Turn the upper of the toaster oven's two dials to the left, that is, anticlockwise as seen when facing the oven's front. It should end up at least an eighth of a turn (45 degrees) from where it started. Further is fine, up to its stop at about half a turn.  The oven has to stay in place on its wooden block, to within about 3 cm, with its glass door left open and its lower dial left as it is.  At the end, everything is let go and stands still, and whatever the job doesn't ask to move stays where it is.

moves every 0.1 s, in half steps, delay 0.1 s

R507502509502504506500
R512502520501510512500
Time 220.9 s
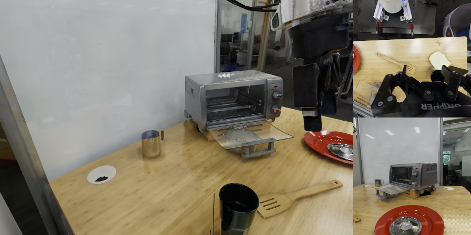C524 R564538322521596480426502433088e651443278

R523504537502518522495
R537502550503526532495
R548502559505530540491
R557500563506534544500
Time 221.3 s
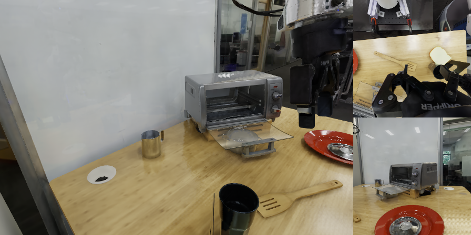C524 R565540328511597479420496440082e654442276

R560500564507534548493
R562500564507536548500
R560502564507536548492
R560504564507536548500
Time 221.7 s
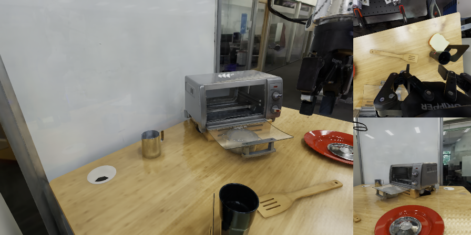C524 R572540339486597481413479455074e663443270

R557504567507536548493
R558506571507534548500
R556506573507534546492
R557506575507534546500
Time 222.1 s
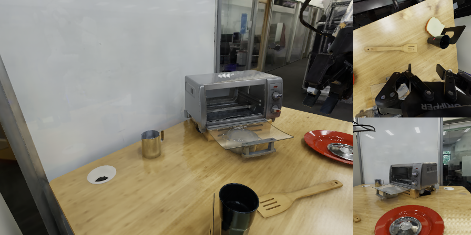C524 R580542351462592488413460471066e671444265

R542502553505526534500
R541502555505524532495
R540500559505526532495
R534498555506522529500
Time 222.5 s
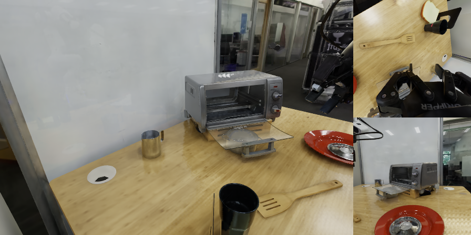C524 R588543362443582497419443484057e675445265

R538502562506524529495
R538506568506526529495
R533506563506524527500
R535512571505524526495
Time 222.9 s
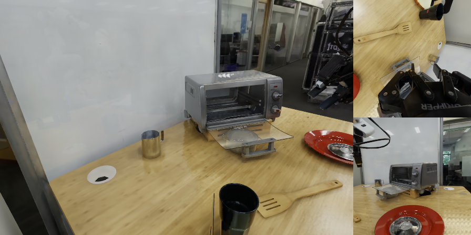C524 R594543370433574506426433492052e677445267

R536514577505526526495
R532514576504526522500
R534516584504528522494
R535514594506530521494
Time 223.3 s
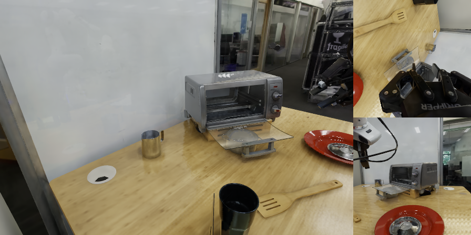C524 R600545379425564516436424501047e679445272

R533512593507528519500
R536516598507532517500
R537518602507534517500
R530516591506530513500
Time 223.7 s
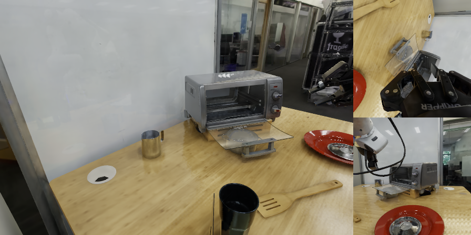C524 R605547390421554530446416509041e677444278

R531518593508532514500
R530518598509534516500
R524514585508528514500
R528518590508532514500
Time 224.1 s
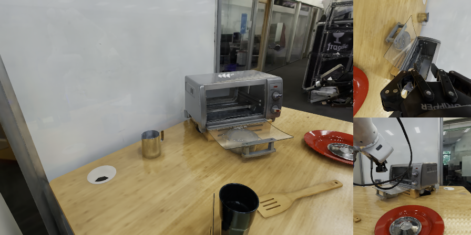C524 R610549401423545545457411516041e671444286

R527520596509536516500
R521516579508528512500
R521522581508530512500
R520522584508532512500
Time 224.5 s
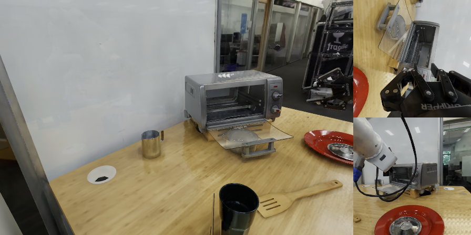C524 R614552412428537559469407520041e663444293

R515516575507528510500
R513520569507526510500
R510516564507524509500
R511514559507522509500
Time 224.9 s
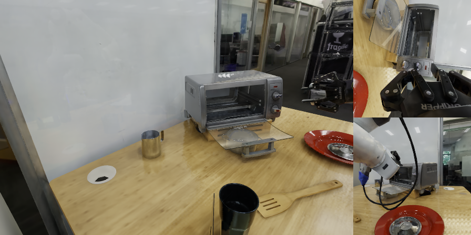C524 R617554420435530570479405522041e655445299

R506512550506518507500
R504510545505514505500
R501508539505512505500
R500506535505510505500
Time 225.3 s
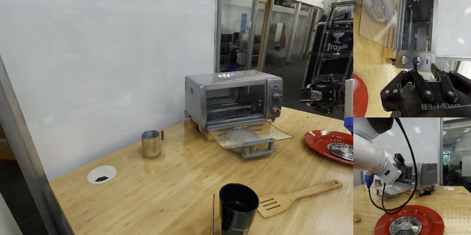C524 R619556426441526577486403522041e648447304

R497506532505510505500
R496504528505508503500
R495504526504508501500
R494502524504508501500
